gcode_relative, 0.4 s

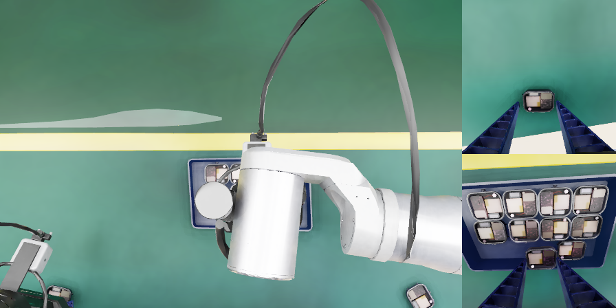R 269 -31 40, 0 0 -100, 0 -100 0, 44. L 124 318 19, 0 0 -100, -20 -98 0, 55. Camera 300 5 709, 11 1 -99, 0 -100 -1

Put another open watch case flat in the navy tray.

T1 G91 G1 X0.6 Y-0.8 Z-10.5 A0.1 B0.0 C0.1 S31.6
T2 G91 G1 X0.1 Y-0.1 Z-0.2 A-0.3 B0.0 C-0.1 S31.6
